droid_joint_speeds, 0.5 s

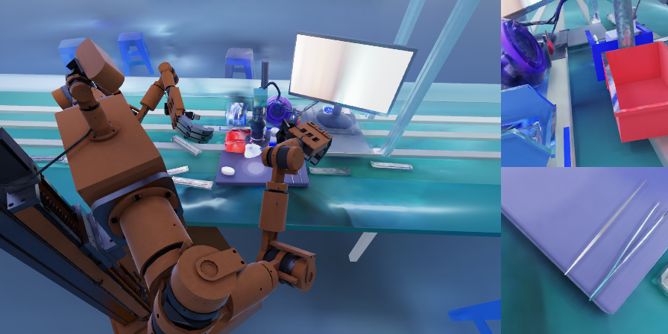R joints 148 -93 -122 -83 0 65 36, 575 -34 136, -41 26 -87, -65 59 48, 78, tips -133 -44 138, -180 -131 130, -158 -161 128, -133 -187 115. L joints -100 -53 -119 89 -113 -135 -33, 405 428 102, 93 2 -37, 14 -94 31, 121, tips -131 38 143, -217 178 106, -191 209 105, -162 233 93. Camera 9 -557 845, 40 56 -72, 82 -58 0

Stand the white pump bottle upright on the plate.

[0.24, 0.02, 0.00, 0.71, 1.08, -0.94, -0.62, 0.25, 0.001, 0.005, 0.003, -0.017, -0.012, -0.004, -0.019, -0.014, -0.006, -0.018, -0.015, -0.006, 0.00, 0.00, 0.00, 0.00, 0.00, 0.00, 0.00, 0.00, 0.000, 0.000, 0.000, 0.000, 0.000, 0.000, 0.000, 0.000, 0.000, 0.000, 0.000, 0.000]
